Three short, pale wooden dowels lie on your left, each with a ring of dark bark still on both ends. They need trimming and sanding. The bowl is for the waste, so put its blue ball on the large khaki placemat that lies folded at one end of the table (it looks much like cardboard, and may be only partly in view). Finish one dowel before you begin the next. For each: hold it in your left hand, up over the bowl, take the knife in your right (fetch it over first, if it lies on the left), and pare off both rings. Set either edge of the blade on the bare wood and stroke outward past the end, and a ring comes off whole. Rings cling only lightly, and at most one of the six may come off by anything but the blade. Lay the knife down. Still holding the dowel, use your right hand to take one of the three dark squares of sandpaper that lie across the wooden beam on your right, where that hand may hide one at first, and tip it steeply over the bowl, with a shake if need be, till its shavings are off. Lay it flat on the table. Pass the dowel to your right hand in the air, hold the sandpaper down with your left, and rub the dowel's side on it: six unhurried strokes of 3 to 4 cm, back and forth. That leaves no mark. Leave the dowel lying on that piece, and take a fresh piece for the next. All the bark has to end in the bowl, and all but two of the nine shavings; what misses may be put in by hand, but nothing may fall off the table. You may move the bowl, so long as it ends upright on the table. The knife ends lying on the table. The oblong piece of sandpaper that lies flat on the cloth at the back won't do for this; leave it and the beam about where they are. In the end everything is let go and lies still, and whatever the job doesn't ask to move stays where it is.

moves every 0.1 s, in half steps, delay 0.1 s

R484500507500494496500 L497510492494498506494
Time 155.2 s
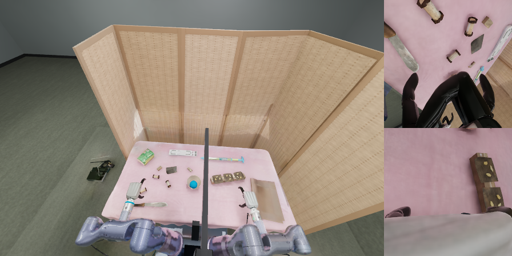C545 R590773351448576538505458591104e622701278 L418765364562571534505453588103e390692291

R469502512499488492500 L493520486489494515494
R430504527499472484493 L488542471478486530482
R402506536500460476493 L483558457469482540484
R379504544500452472493 L485568449463478543477
R373508546498448470495 L483572449461476545483
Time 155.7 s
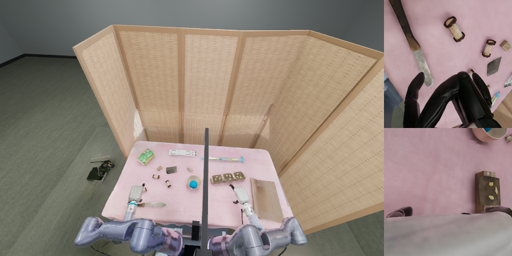C545 R571775358454585525473460588097e620699290 L413777356530593522506475597070e391695291

R367506551498444468493 L491570452463478541478
R371506550500444466500 L489568457467478540485
R371506550500444466494 L496556472479484523493
R373508550500444466495 L503544486491492509500
R373506552500446466493 L496520498496498506500
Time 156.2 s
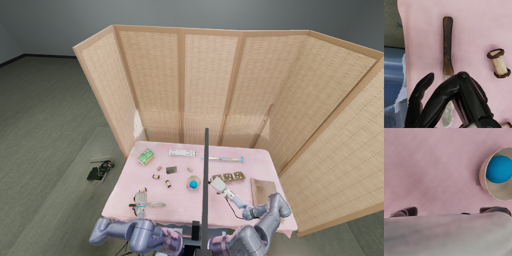C545 R538777371475597505424477561084e607692315 L410792346500600500496500600046e396708294

R371506550500446466495 L500506500
R379508546502450468495
R391510543504454470500
R434524526503470480500
R467530516505484488500
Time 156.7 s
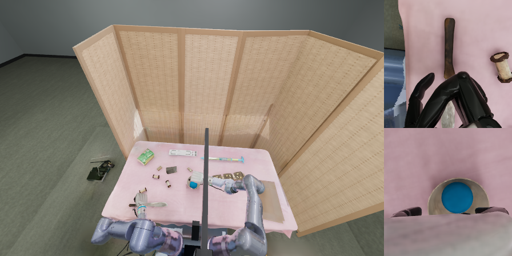C545 R509779383498600500404498527076e583684334 L410793346500600500496500600046e397710294

R492526503502494494500
R496508498
hold
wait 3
R498516500 L502510502500498498500
R496532500 L502522502
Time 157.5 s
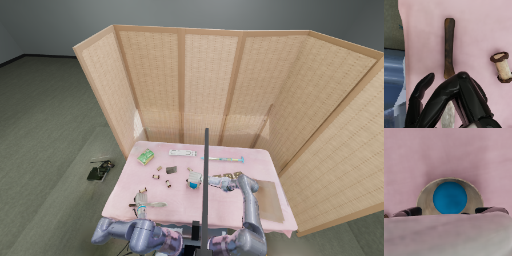C545 R508784383500600501403500525075e577688335 L410794347500600500495500600046e398711294

R498540498498500500495 L504532500500498500495
R498540498498500500495 L504536500500498500495
R500532500500500500490 L504532500
R500526498500500500492 L502526500
R500520500500500500483 L502514500500500500489
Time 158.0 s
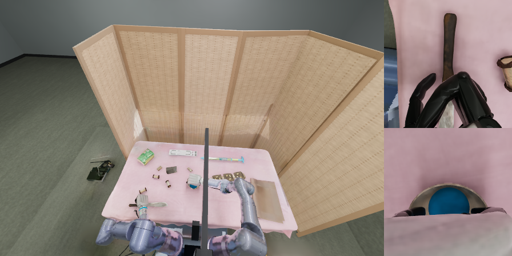C545 R508792383500600500403500525061e574694335 L410801347500600500494500600040e400715294

R500516500500500500486 L502506500500500500489
R502510500500500500495 L502502500500500500487
L502502500500500500492
L500502500500500498482
L500502500500500498482
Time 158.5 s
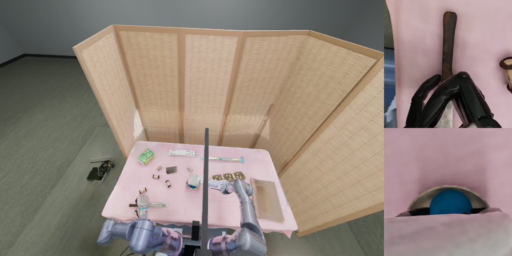C545 R508793383500600500403500525046e574697335 L410802347500600501493499600023e401716294

L500502500498502500482
L500500498
hold
hold
hold
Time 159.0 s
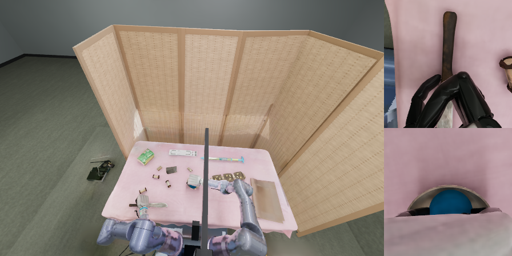C545 R508793383500600500403500525046e575693335 L411802346500600499494501600023e399714295

hold
R500482500 L500482500
R500462500 L500464500
R500418504 L514428505502506500490
R502388506502502502500 L533404508502514500490
R538410506502512502500 L577428515504534500490
R574446497500518502500 L611460517504552500490
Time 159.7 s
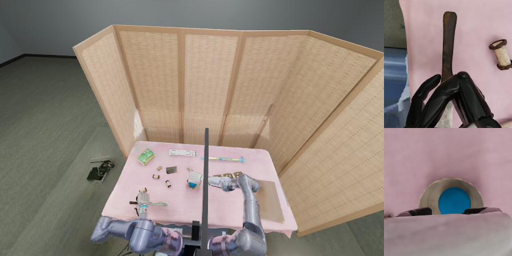C545 R511776382500600501404500527046e582683334 L418787347500600499507501600023e397708298

R614482491498528500500 L633482515502564500490
R628492492500530502500 L635486517502568500490
R635502487498534504500 L635490517502570500490
R636500489502534502500 L636490519502572500490
R633500487500534502500 L635490517502574500490
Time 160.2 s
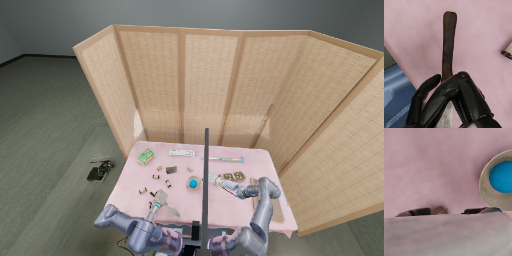C545 R547776378501600500415501553046e603677322 L457784351501600499568500574023e402702314

R636500489500534502500 L634490519502574500490
R638500489502532500500 L632490519502574502490
R636500489502532500500 L632490519504574502490
R636500489502532500500 L636488519504576500490
R638500491502532500500 L636488521506576502490
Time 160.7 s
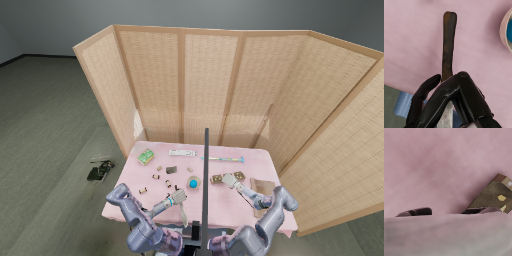C545 R583778374500600499435501576046e614676310 L491782354501600497598499517023e418690335

R640502491502532500500 L636488523508574501490
R638500491502532500500 L640488521506572502490
R638500489502532498500 L638498519508568501490
R638500491504532498500 L633506515510564499490
R640500491504532498500 L593540506508546499490
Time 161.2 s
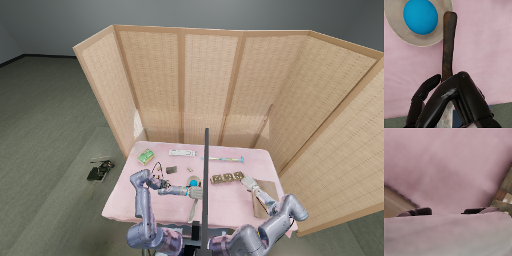C545 R615779371500600499457501590046e619678302 L521782359499600497594500467023e442687346

R636502489502530500500 L558568498506528498490
R630508490502528500500 L522584493502512500490
R624514490502526498500 L512574493502506498490
R584534495502516498500 L504554494
R548550499502508498500 L504534494
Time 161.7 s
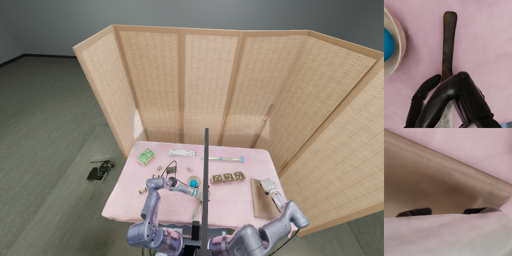C545 R648785368500600500481500598046e620688298 L528800360500600500590500456023e456702344

R512550501 L504512496500502498514
R500538502 L502502496500502500511
R496518504502500500516 L504496498500500500519
R498504504500500500516 L504494500500500500514
R500494506502500500524 L502496502500500498508
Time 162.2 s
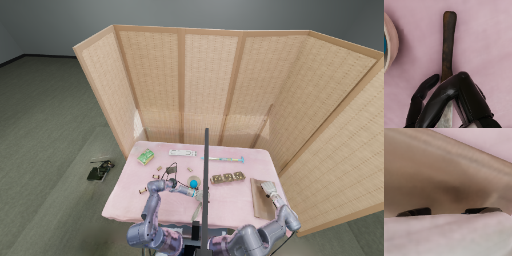C545 R649793367500600499482501598057e619697297 L528801359500600500590500456034e457705343

R501492508502498500520 L502498500
R498492506502500500511
R498494506 L504500496
R498496506 L502500496
R502496504
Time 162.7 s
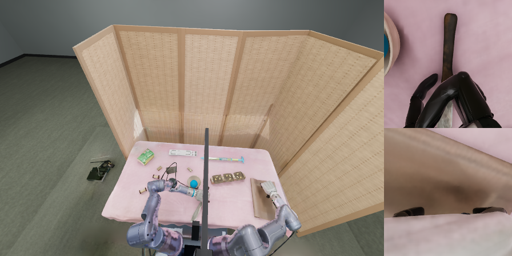C545 R649792367500600500482501598068e619696297 L528801359500600500590500456034e456704343

hold
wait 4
R498482500 L500480500
R496466500 L500462500
R470458506502492500500 L489424513500496500500
R442462508500486500500 L475398518502490502500
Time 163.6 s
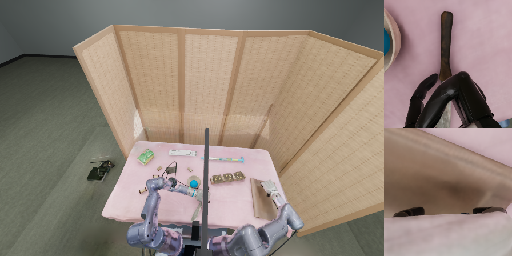C545 R644786368501600500478500597069e620690298 L527790359500600500590499456034e450696345

R405476512500478502500 L434418536502474500500
R385486516500472502500 L399452547500462500500
R373492514500470502500 L369486555498452504505
R373492516500470502500 L371492552498450502505
R373494516498470502500 L365500551498448500505
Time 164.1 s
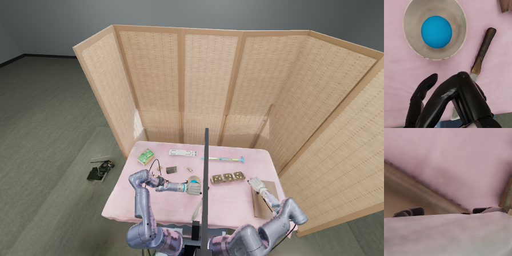C545 R613783372500600500453500588069e618682303 L500781370500600501600500490037e431683343

R375494514500468500500 L367500553498450500505
R375494514500468500500 L367500553498450500505
R373496514498468502500 L369498553500450500500
R371496514498468502500 L371500549500452500500
R371496512500468500500 L371498549500452500500
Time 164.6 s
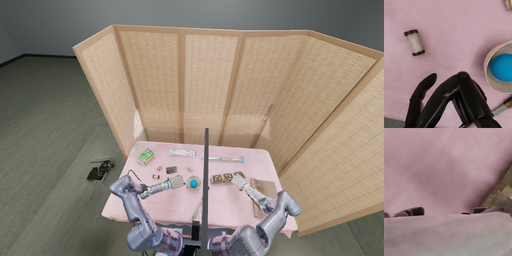C545 R584781376500600500432500573069e613679311 L471782381500600500596500529039e415684335

R369496513500468500500 L402520538500464500500
R371496512498466500500 L432542529500476502500
R371496514498466500500 L471548510500490500500
R373496516500468500500 L490542505
R373498514500468500500 L498524500
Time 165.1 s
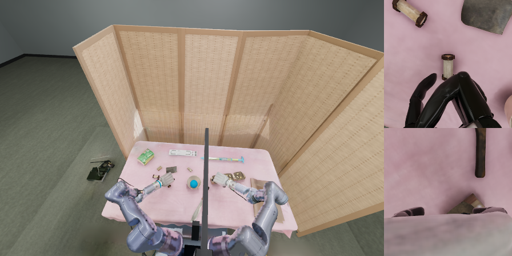C545 R547779380500600500412500548069e600680324 L456790387500600500589500546039e410689331

R373498514500468500500 L498508500
R373496514502466498500 L496500502
R375498514502468498500
R385502512502470498500
R396504511502472498500
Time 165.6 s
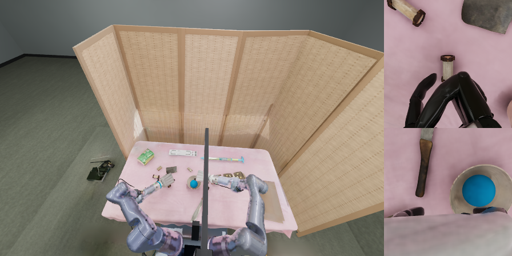C545 R518778383499600500403499524069e584682333 L456791387500600500589500546039e411691331

R436516506500482498500
R470528502502492500500
R496524500
R498508498
hold
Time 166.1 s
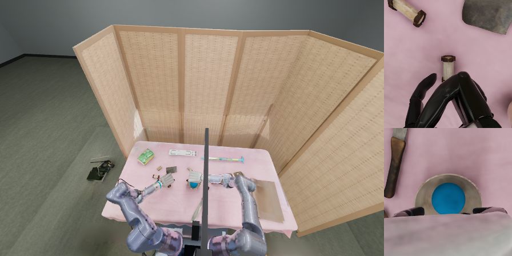C545 R509782384500600500401500516069e574688336 L456791387500600500589500546039e411691331

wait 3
R502514504
R504526506498500498500
R504538500498498498496
R502540500
R500536496500500498494
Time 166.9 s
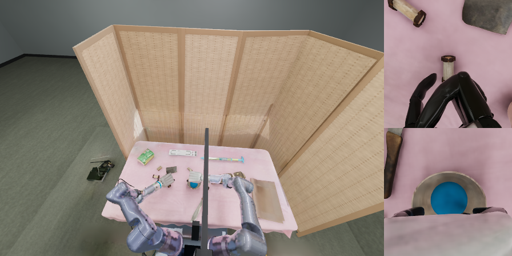C545 R509789385500600500401500516069e572693336 L456791387500600500589500546039e411691331

R500528498500500498495
R500522498500500500492
R502522498500500500494
R502518496498500500490
R502514498500500500492
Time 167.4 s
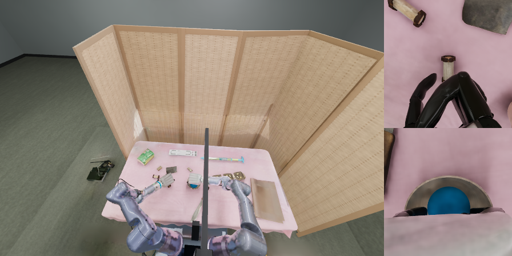C545 R509793385500600500401501517053e571698335 L456791387500600500589500546039e411691331

R502508498500500500491
R502506498500500500494
R502504500500500500491
R502504498500500500491
R502504498500500498491
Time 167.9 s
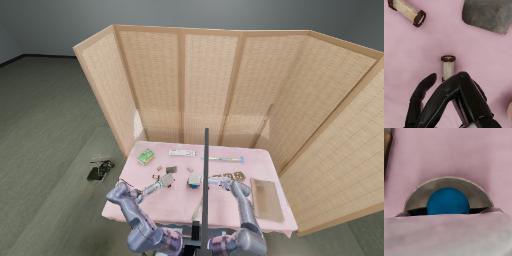C545 R509794385500600500401500517049e570699335 L456791387500600500589500546039e411691331

R502504498
R502504498
R502504498
R502504498
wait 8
R500486498
R500470498
R498434504
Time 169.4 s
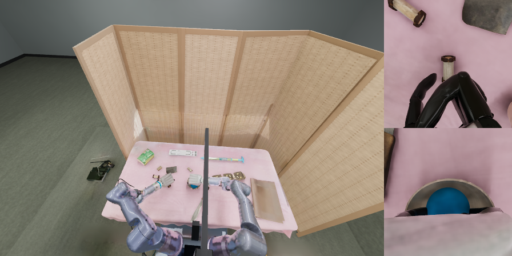C545 R510791383502600499401503516049e572693335 L456791387500600500589500546039e411691331

R495406510
R495416512
R495438510
R496466506
R492480507
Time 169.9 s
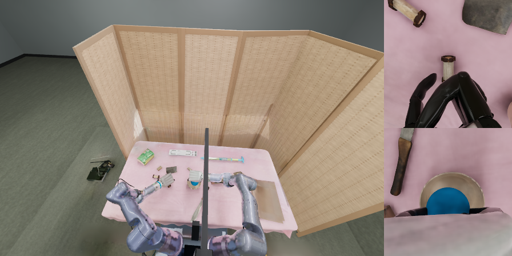C545 R510778384502600499401502516049e574682336 L456791387500600500589500546039e411691331

R494490504
R494490506
R494490506
R494490506
R494492506
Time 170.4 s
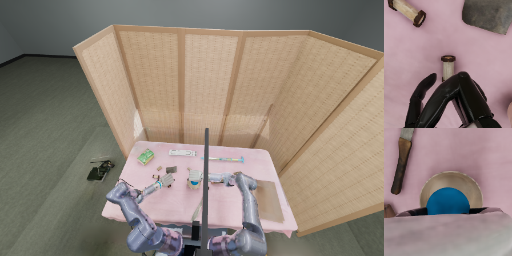C545 R509778384502600500401502516049e574682336 L456791387500600500589500546039e411691331

R498494504
R498496502
hold
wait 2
R515498491498504500490
R531498484498508502490
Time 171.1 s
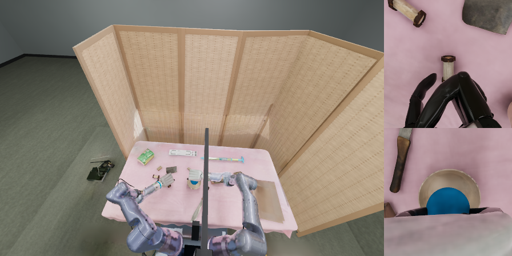C545 R510777384501600500401501517049e578681335 L456791387500600500589500546039e411691331

R572498469500518500490
R601498455500526500490
R623500448496534500490
R629500450496536502490
R631508455496536502490
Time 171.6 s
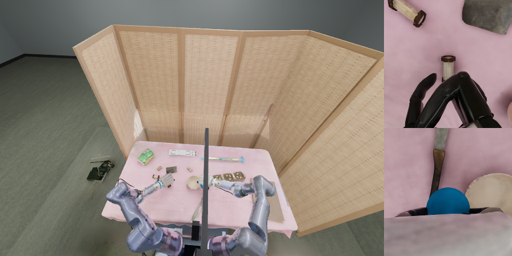C545 R535776374501600501407500538049e598678325 L456791387500600500589500546039e411691331

R634516463496534500490
R634520465498532500490
R634522467500532500490
R634520471500532500490
R637516477500532500490
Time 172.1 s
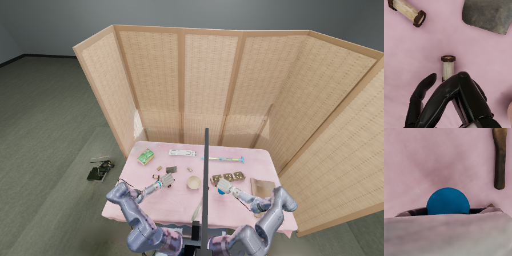C545 R572781365500600500424500565049e614679309 L456791387500600500589500546039e411691331

R639512483500532498490
R639508487500532498490
R640504493500532498490
R640504495500530498490
R640502495500530498490
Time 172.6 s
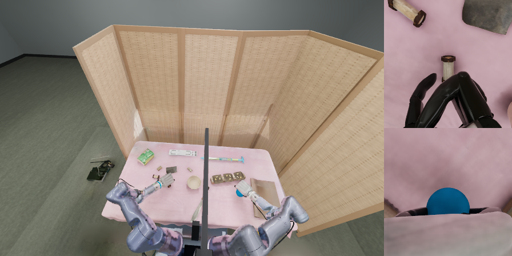C545 R604783363499600499444500583049e620680300 L456791387500600500589500546039e411691331

R640504495500530496490
R636504495500530498490
R636504493500530498490
R614522493500524498490
R588538494500520498490
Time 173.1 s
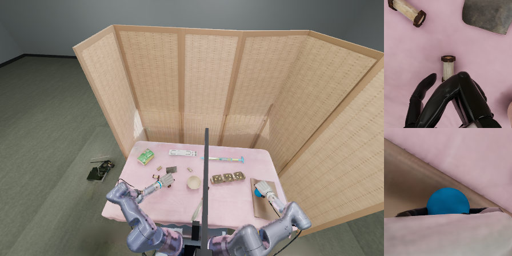C545 R641785363500600500470500595049e621687296 L456791387500600500589500546039e411691331

R542546495500510498490
R514544495
R500526496498500500514
R500510496498500500508
R500502498500500500516
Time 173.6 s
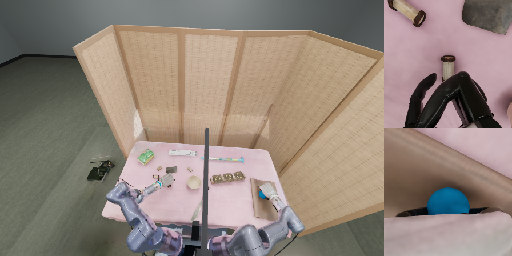C545 R644791363500600499473501596050e620695295 L456791387500600500589500546039e411691331

R500500498500500500514
R500502498500500500518
R502500498500500500514
R502500498500500500508
hold
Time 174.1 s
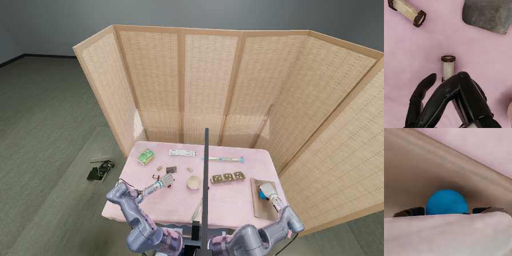C545 R644791362500600500473500596068e621693295 L456791387500600500589500546039e411691331

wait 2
R500482498
R498466498
R478450503500496500500
R454444503500490500500
R412468502500482500496
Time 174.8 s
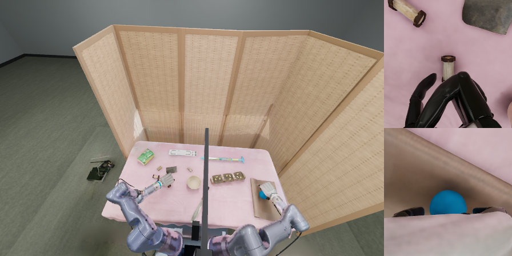C545 R637782362501600499467501595069e621685295 L456791387500600500589500546040e411691331

R384494500500478500500
R366508499500476504500
R368506499500476504500
R366508499500476504494
R366508499500474502494
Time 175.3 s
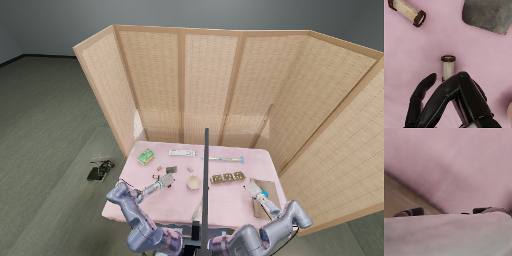C545 R607784361501600500449501586068e620680298 L456791387500600500589500546040e411691331

R364510497498474502495
R362510497498474504500
R362510497498474504495
R361510495500474502500
R361510495498474502495
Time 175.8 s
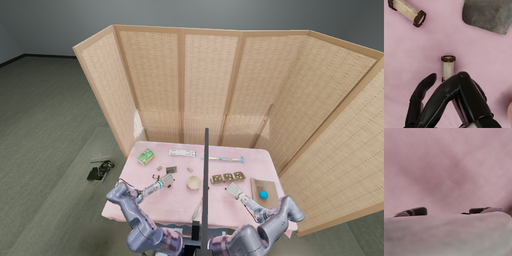C545 R569787360502600500428501569057e616685307 L456791387500600500589500546040e411691331

R361510495496476504500
R362508497498474504495
R359510493498474502500
R369510492498476502495
R375512492498478504500
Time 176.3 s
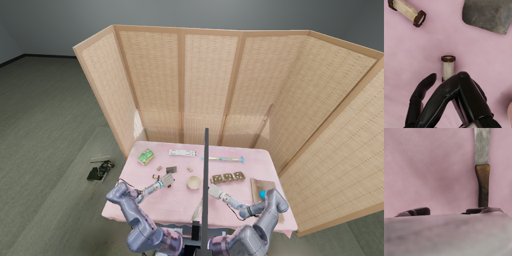C545 R536789359500600500414500551047e607693317 L456791387500600500589500546040e411691331

R420520497500484502500
R456524497498492500500
R486516499
R494506498
hold
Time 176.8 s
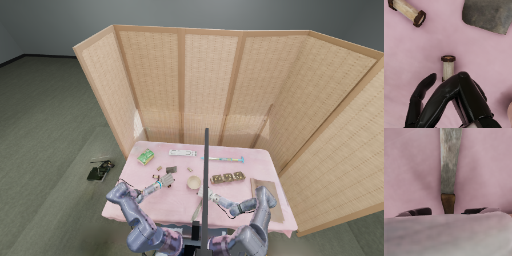C545 R527792359500600500411500546046e600698322 L456791387500600500589500546040e411692331

hold
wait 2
R498512498 L500512500
R500522500 L502524500
R500532498500500500494 L504536494
R500536500500500500494 L504538494
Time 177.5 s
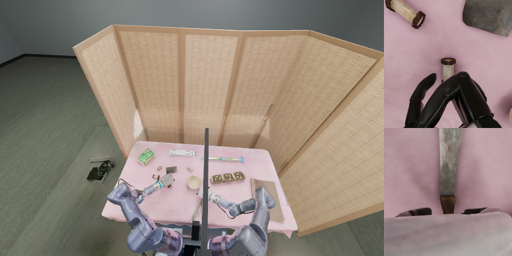C545 R527796359500600500411500546042e600701321 L456795387500600501589500546040e412694331

R500532498 L502534496498500500496
R500526500 L504530496
R500514500502500500489 L502518496500500500489
R500504500502500500489 L502508496500500500490
R500500500500500500488 L502502498500500500487
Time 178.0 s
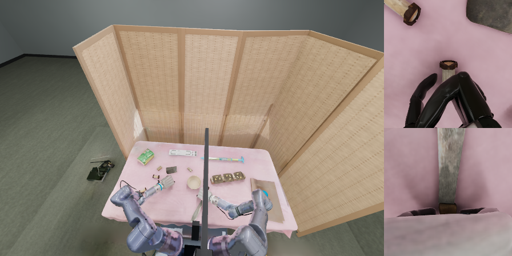C545 R527802359500600500411500546028e598705320 L456800387500600500588500547031e413700330

R500500500500500500492 L502502498500500500491
R502500502500500500481 L504502498500500498479
R502502502500500500481 L504504498498500498482
R500502500500500500481 L502502498500500500485
R500500500 L500502498500500502485
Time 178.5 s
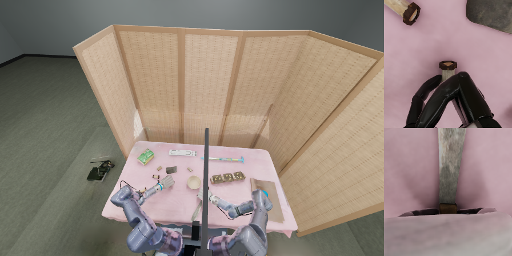C545 R527802359500600500411500546024e598705320 L456800387500600501588500547020e413700330

L502502498498500500485
hold
hold
hold
hold
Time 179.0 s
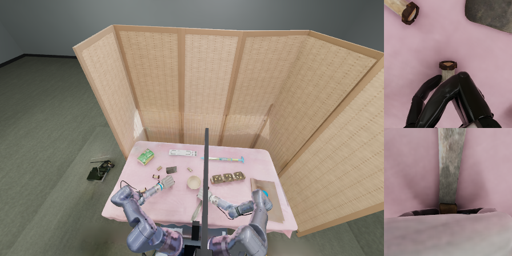C545 R527802359500600500411500546024e599705320 L456800387500600500589500546020e413698331

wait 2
R500484500502506502490 L498482498
R500466500504512504490 L498462498
R507430512509530509490 L530430506502502498490
R518406523513544511490 L561408508504506496490
R548428557513556515490 L605416505502512496490
R574460585515560517490 L625434506502514498490
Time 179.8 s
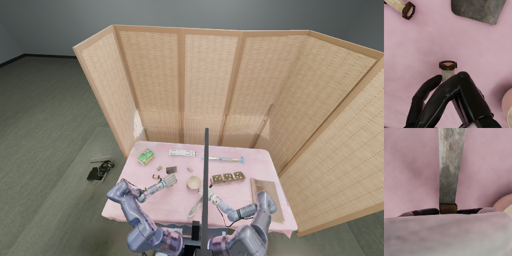C545 R534786366494599511431488572024e602707316 L470785386498600500592502540020e416688335

R591484600519560515490 L642450501500516496490
R589494602519558515490 L640460501500516496490
R574496591517552511490 L642478497500516496490
R557494578515544511490 L640490495500516496490
R503496544510530507490 L602496499500510496490
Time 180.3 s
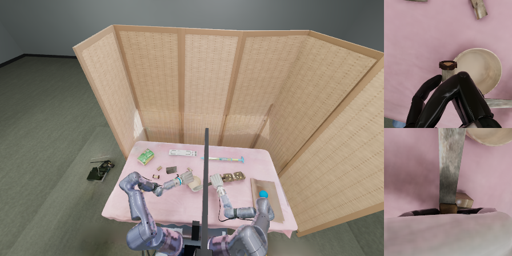C545 R552785388492596527471472591024e598717312 L503779384499600499597501526020e428684342

R459494517506518504490 L568494504502506496490
R438496498502506506490 L530496504
R453496493 L514494503
R478496497 L504494506
R492496501 L504494506
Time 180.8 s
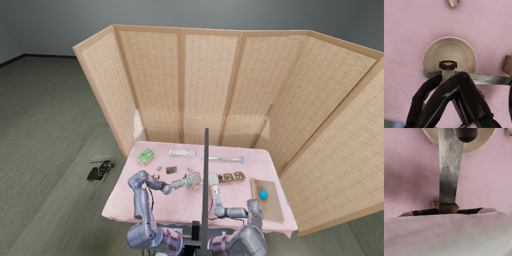C545 R541785388491595529476470592024e591723313 L509779384499600500597501524020e434686345

R504496504 L504494506
R504496502 L504494506
R502496502 L504494504
R502496502 L502496502
hold
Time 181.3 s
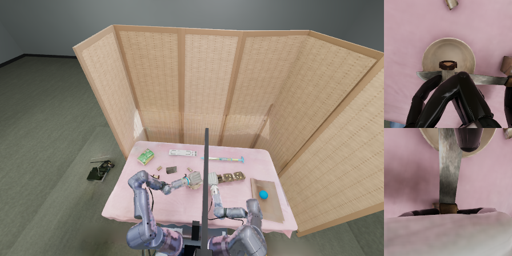C545 R542784388492595529476470592024e590723313 L509779385500600500597500524020e434686345

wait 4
R500494504
R503488508504500500490
R503484512
R501484514504498500490
R497490516
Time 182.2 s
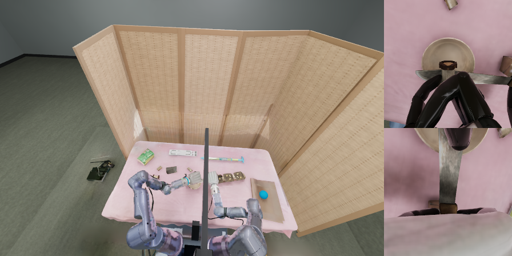C545 R542782390492595531476468592024e590722314 L510778385501600500597499525020e434686345

R495496520
R495496522
R495496520
R493494520
R495494520
